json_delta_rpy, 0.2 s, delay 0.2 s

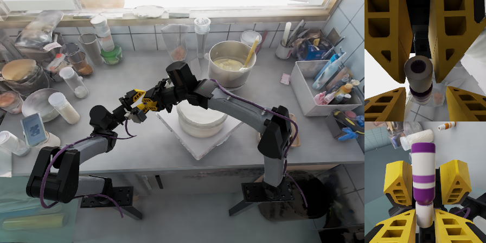R 277 152 284, 8 89 -44, -30 -40 -86, 15. L 316 161 262, 56 -81 16, -31 -38 -87, 40. Camera -176 32 882, 52 -2 -85, -3 -100 0

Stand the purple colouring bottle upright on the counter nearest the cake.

{"right": {"position": {"x": 0.3, "y": -0.9, "z": -0.7}, "rotation": {"roll": -0.3, "pitch": 0.1, "yaw": -0.1}, "grip": 0.00}, "left": {"grip": 0.04}}
